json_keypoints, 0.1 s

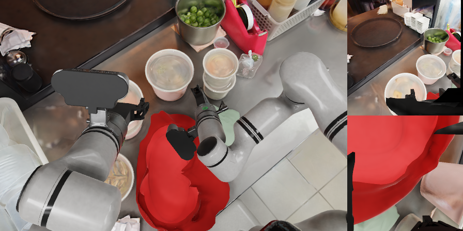R 434 -223 54, 60 -44 -66, 76 7 65, 0. L 444 -5 266, 50 -42 -76, -67 -74 -3, 58. Camera 206 53 792, 27 -21 -94, -61 -79 0
{"right": {"points": [361.9, -170.0, 134.1, 426.8, -223.4, 47.9, 442.0, -222.0, 60.8]}, "left": {"points": [383.8, 45.3, 356.8, 417.5, -33.8, 264.4, 469.8, 24.0, 266.9]}}

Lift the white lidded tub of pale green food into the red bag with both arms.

{"right": {"points": [373.3, -179.8, 116.5, 438.1, -233.1, 30.1, 453.3, -231.8, 43.0]}, "left": {"points": [383.8, 45.5, 356.8, 417.9, -33.2, 264.5, 469.5, 23.8, 267.0]}}
